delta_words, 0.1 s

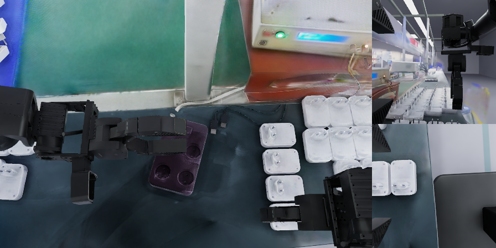R 222 654 24, 0 100 0, -100 0 -1, 103. L 13 515 152, 100 0 3, 0 100 -1, 102. Camera 757, 0 95 32, 100 0 0

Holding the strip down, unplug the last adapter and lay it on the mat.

done
